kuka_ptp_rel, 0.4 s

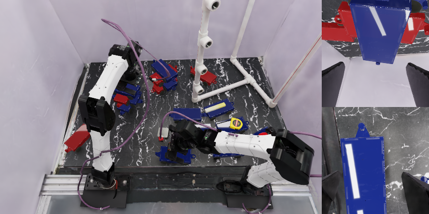R joints 62 82 42 -8 -12 -17, 141 18 81, 12 69 -72, 99 -12 5, 91. L joints -16 118 123 -85 -9 93, 428 248 208, 20 10 -97, -93 32 -16, 92. Camera -175 15 939, 53 6 -84, 4 -100 -5

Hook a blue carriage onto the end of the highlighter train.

R: PTP_REL {A1 -0.13, A2 0.19, A3 -0.09, A4 0.20, A5 -0.46, A6 -0.27}
R: GRIP(91.6)
L: PTP_REL {A1 -0.09, A2 0.55, A3 0.76, A4 -0.66, A5 0.04, A6 -0.36}
L: GRIP(91.8)
